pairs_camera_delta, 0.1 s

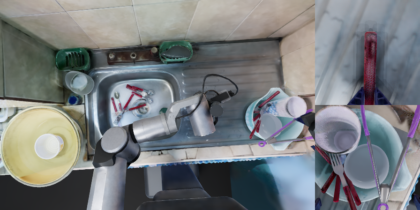R 490 92 514, 29 -12 95, 48 87 -4, 102. L 223 -6 743, 38 -14 91, 44 90 -5, 13. Camera 871, 0 -5 -100

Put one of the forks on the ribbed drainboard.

R: position x=+0 y=+0 z=+0 grip=+1 | L: position x=+0 y=-1 z=+1 rotation rx=+0.0 ry=-0.1 rz=+0.0 grip=+13
